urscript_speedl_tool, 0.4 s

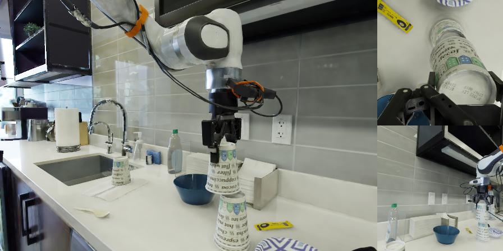R 88 127 529, 2 100 0, -67 2 -74, 65. Camera 341, 0 9 100, 100 -1 0

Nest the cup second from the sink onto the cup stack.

speedl(in_tool([0.035, -0.006, 0.000, 0.00, 0.01, -0.01]), a=5)
rq_move(59)
